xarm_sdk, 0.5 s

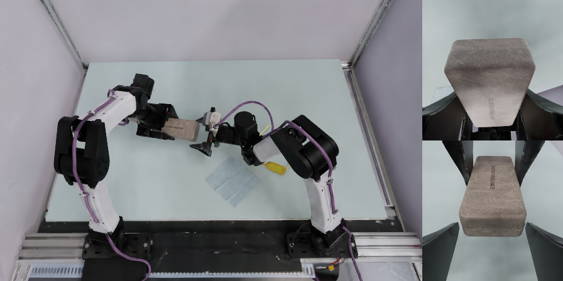R 356 73 93, 25 96 -11, 94 -22 25, 87. L 377 155 91, 18 -28 -94, 94 -22 25, 67. Camera -177 0 950, 51 2 -86, 0 -100 -2
right.set_servo_cartesian([356.0, 72.7, 93.1, 113.3, -74.5, 142.8])
right.set_gripper_position(850)
left.set_servo_cartesian([377.4, 155.4, 91.3, 165.3, 13.1, 73.2])
left.set_gripper_position(658)

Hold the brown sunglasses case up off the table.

right.set_servo_cartesian([356.4, 73.0, 93.7, 113.0, -74.5, 143.1])
right.set_gripper_position(446)
left.set_servo_cartesian([377.4, 155.6, 91.2, 165.3, 13.0, 73.2])
left.set_gripper_position(260)
